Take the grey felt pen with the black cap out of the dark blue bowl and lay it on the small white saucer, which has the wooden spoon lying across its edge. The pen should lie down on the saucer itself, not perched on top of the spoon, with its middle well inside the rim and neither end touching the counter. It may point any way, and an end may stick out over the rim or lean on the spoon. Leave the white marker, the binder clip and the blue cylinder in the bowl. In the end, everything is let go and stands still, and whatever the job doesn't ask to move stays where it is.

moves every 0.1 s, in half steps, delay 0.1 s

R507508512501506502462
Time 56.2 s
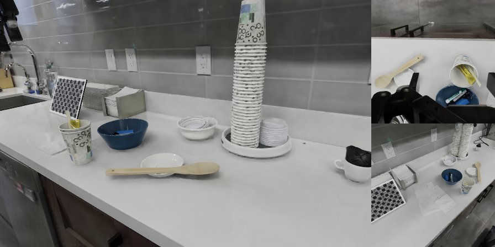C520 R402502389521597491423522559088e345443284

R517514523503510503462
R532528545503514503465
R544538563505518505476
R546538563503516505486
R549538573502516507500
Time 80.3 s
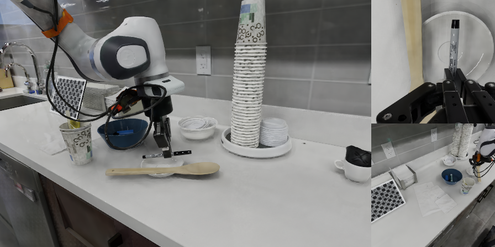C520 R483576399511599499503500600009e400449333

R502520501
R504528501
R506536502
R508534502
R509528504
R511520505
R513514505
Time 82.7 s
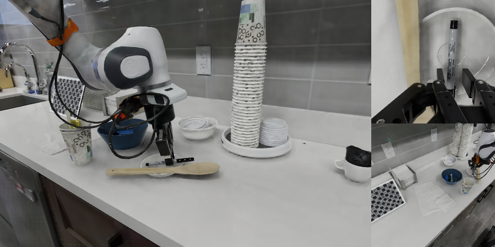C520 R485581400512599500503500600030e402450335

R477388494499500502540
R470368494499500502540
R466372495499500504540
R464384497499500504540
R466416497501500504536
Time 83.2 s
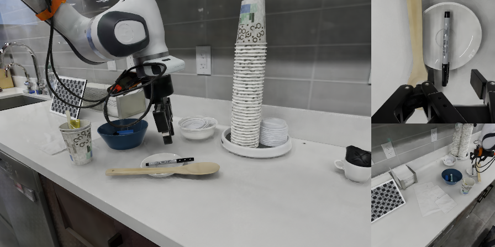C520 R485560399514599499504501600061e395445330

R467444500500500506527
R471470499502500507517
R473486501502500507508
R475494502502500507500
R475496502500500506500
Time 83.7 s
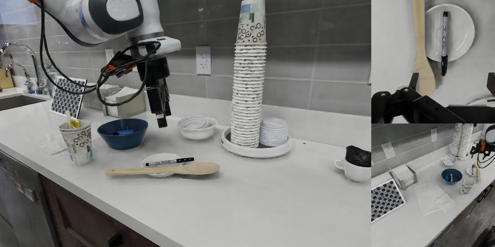C520 R484553399514599499504501600088e391443327

R475496502500500506500
R475494502502500507500
R479494501502498507500
R486494498
R491494496
R495498497
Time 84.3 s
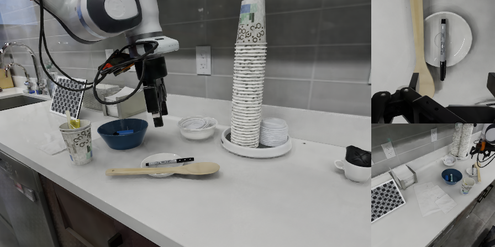C520 R481553400511599500504500600088e390443326

R497500497
R499504498
R499504498
hold
hold
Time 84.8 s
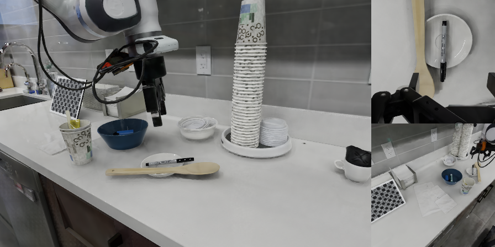C520 R481553399511599500503500600088e390443326

hold
hold
hold
hold
hold
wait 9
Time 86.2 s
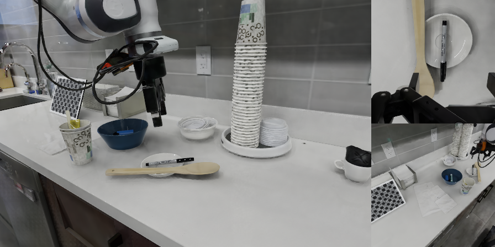C520 R481553399511599500503500600088e390443326

hold
hold
hold
hold
hold
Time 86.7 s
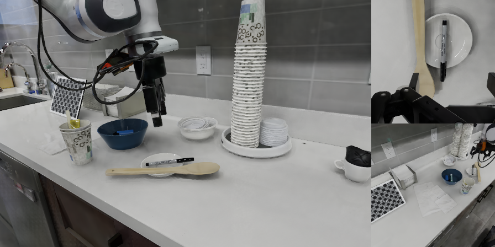C520 R481553399511599500503500600088e390443326

done
